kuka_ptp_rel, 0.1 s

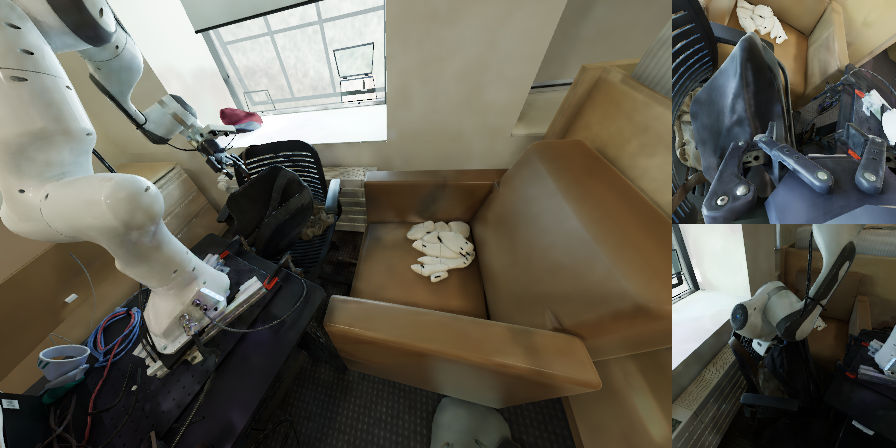R joints 28 25 19 -116 -34 98 -57, 384 223 137, -4 -73 -68, -84 -34 42, 88. Camera 15 -549 543, 52 48 -71, 52 -84 -18

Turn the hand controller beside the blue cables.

PTP_REL {A1 0.03, A2 -0.05, A3 -0.08, A4 0.05, A5 0.10, A6 -0.08, A7 -0.19}
GRIP(87.6)
